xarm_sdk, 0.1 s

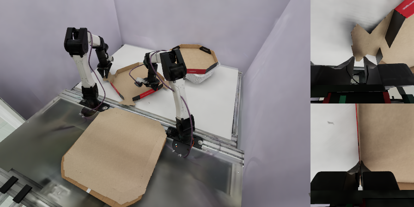R 264 -10 24, -20 4 -98, 52 85 -8, 1. L 239 385 37, -4 -5 -100, 26 -97 3, 28. Camera -439 -318 735, 61 26 -74, 40 -92 0
right.set_servo_cartesian([263.5, -10.4, 23.8, -175.6, -11.2, 147.8])
right.set_gripper_position(10)
left.set_servo_cartesian([238.9, 384.6, 37.1, 178.0, 2.6, 14.9])
left.set_gripper_position(274)

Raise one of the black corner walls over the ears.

right.set_servo_cartesian([266.4, 2.7, 18.6, -178.5, -9.8, 149.8])
right.set_gripper_position(0)
left.set_servo_cartesian([252.1, 385.5, 12.7, 180.2, 1.3, 16.3])
left.set_gripper_position(237)
